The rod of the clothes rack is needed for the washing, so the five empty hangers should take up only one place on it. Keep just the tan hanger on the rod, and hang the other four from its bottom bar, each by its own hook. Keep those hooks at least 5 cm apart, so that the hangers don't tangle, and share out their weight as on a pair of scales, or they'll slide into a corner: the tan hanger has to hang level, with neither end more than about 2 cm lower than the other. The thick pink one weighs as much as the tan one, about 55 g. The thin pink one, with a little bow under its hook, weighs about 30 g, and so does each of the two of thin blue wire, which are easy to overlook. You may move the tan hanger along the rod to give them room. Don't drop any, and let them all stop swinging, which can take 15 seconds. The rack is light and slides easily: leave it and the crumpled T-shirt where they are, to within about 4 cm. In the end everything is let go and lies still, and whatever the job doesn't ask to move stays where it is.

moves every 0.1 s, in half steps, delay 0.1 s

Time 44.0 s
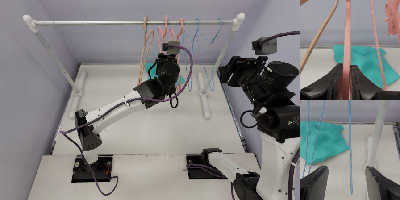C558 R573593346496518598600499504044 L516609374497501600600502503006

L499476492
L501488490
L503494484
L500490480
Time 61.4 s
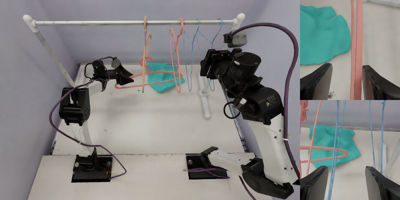C558 R556594356493517598600498507044 L477665392599502517517491402035

R437490543510508505500 L495450484510502499507
R451494540506506504500 L493452487512502499500
R451496542506506506500 L489450489512504499500
R451490538509506507500 L485448491512504499500
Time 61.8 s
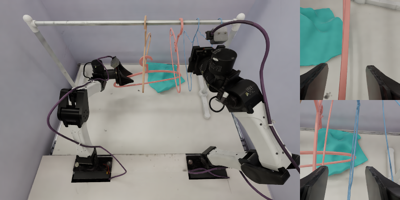C558 R546596362493517598600497507044 L476662390599502517517490402044

R435486541511504507500 L483444491510504499500
R447486534511504507500 L485444491512506499500
R451498538506504506500 L468434501516500499500
R455506536506504504500 L453426512518496501500
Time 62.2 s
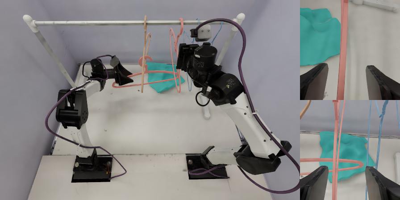C558 R537598368493516598600496508044 L476660389599503517517488402044

R466500527506504506500 L457432511518496501500
R477496516506504504500 L458424499516488503500
R494490506504504504500 L462422481512480505500
R502486500506504506500 L455412467510470505500
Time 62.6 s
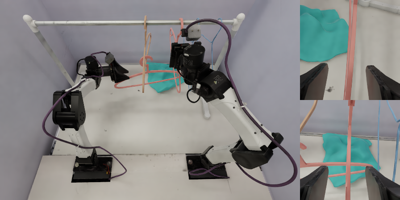C558 R531601372493515599600496508044 L470655390597503522522488403044

R504488498504504504500 L449410458511462507500
R502488498504504504500 L454428472509466507500
R502492498 L452438472505462508500
R502494498 L452446472501458508500
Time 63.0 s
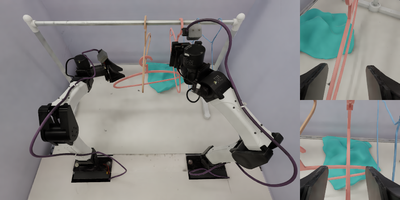C558 R531600372494514599600497507044 L465642383593506537538492408044

R502496498 L456466477498466506500
L452452474502462506500
L450444472503458508500
L458462479500466506500
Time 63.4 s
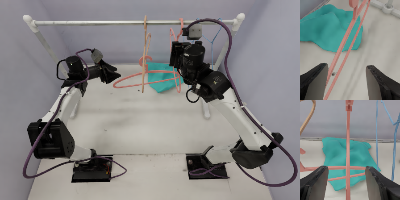C558 R532599372495513599600498506044 L460636377584510553554491416044

L454450472503462508500
L449446470503460508500
L456462479500466506500
L452452474502462506500
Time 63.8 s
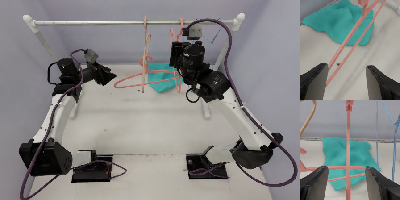C558 R531599372495513599600498506044 L455630371573514567568492427044

L450446472503458508500
L456454481502466506500
L452438474504462506500
L447424470506458506500
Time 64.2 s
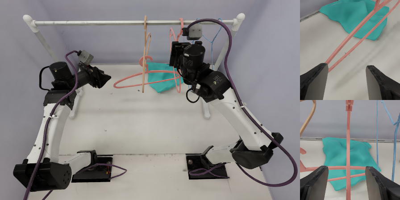C558 R531599372495513599600498506044 L450627366560520578580492440044

L456434479506466504500
L454424472508462505500
L451422468506458504500
L458436477506464502500
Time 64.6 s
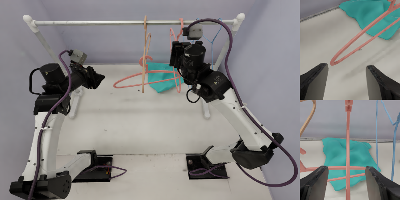C558 R532599372495513599600498506044 L443621360544523587589496455044

L459428467506460502500
L455426461506456502500
L464432473506464500500
L457424467508460499500
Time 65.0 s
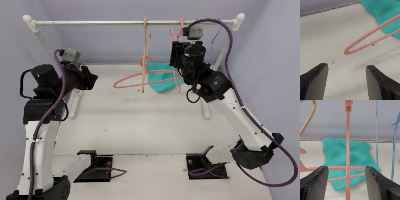C558 R532599372495513599600498506044 L437615354527526593596499473044

L453428464508456499500
L460434471508462499500
L464430471512466499500
L468432476512470497500
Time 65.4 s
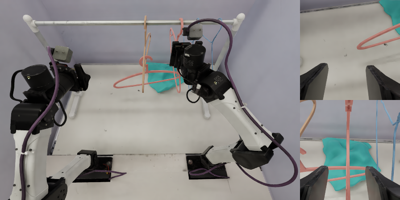C558 R532599372495513599600498506044 L433608348510528596599502489044

L476430480514474495500
L481430485516476495500
L486446497514482495500
L490452503513486493500
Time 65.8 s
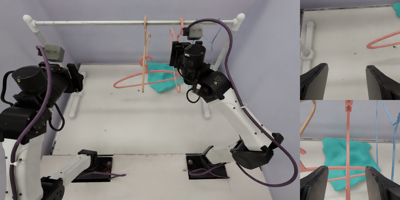C558 R532599372495513599600498506044 L429603342499527596600504499044

L497452508513490493500
L503446510515494491500
L505442510517496491500
L505442510517496491500
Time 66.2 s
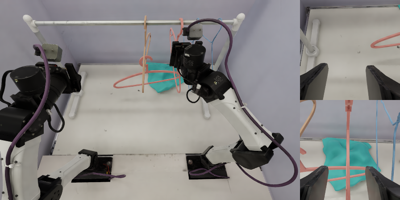C558 R532599372495513599600498506044 L428601341495527596600505503044

L507444508517496491500
L507448511517498493500
L505454514517498493500
L503458516515498491500
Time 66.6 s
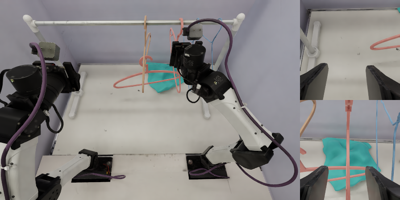C558 R532599372495513599600498506044 L429599340495526597600505504044

L505458516515498491500
L505458516515498491500
L505458516515498491500
L505462516515500493500
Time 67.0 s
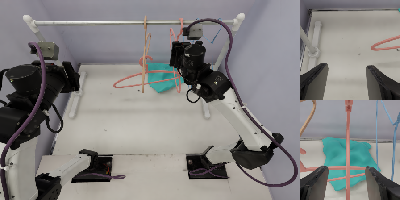C558 R532599372495513599600498506044 L428598340494525597600504505044

L505468514514500495500
L505474508512502495500
L504482506508502497500
L502490504
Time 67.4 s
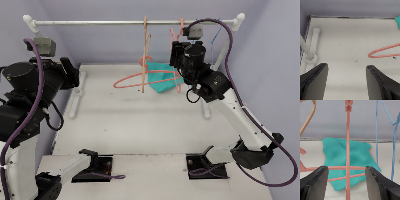C558 R532599372495513599600498506044 L429594342494520598600501506044

hold
hold
L500504498
L502504498
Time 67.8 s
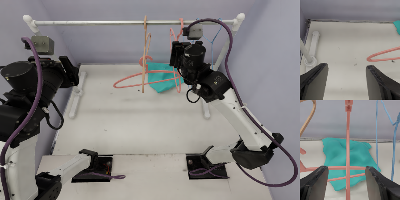C558 R532599372495513599600498506044 L429593342494519598600500506044

L502504498
L500504498
L500504498
L500504498
L498504498
L498504498
